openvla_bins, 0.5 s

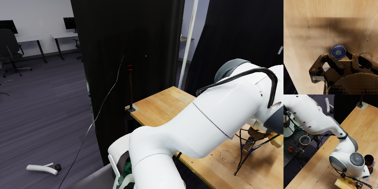R 608 312 834, -1 84 54, -79 32 -52, 66. Camera 722, 0 -85 -53

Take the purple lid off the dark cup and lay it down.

128 128 128 128 128 128 74
